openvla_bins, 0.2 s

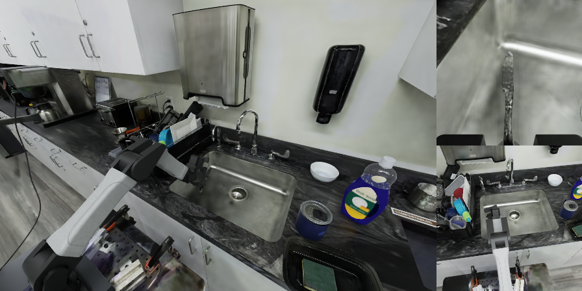R -89 216 915, 21 19 96, 97 10 -23, 12. Camera 721, -3 -85 -52

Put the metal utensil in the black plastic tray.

123 123 104 121 127 133 0
